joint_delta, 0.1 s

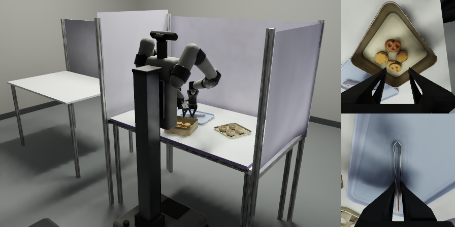R joints -49 3 -79 -73 -27 28 -69, 461 85 22, -3 -2 -100, 80 61 -3, 15. L joints -68 32 -108 -133 3 65 -33, 233 27 90, 0 0 -100, -86 51 0, 53. Torso joints 640. Base. Camera -1313 -1148 819, 73 59 -34, 63 -78 0

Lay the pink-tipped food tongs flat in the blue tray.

R500499500500499500503494 L500500500500500500500501 B500500500
